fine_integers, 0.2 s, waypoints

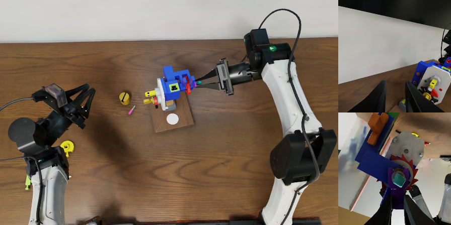R 407 -55 270, -4 93 -35, -86 -21 -46, 14. L 370 246 315, 79 -62 3, -61 -77 18, 21. Camera 50 42 932, 38 -1 -93, -3 -100 0
40721,-5549,27038,-17499,9744,7174,1366,36961,24596,31479,17962,-4419,17458,2078

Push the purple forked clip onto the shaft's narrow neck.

40877,-6118,27699,-17259,9464,7139,0,36961,24596,31471,17965,-4425,17459,2024
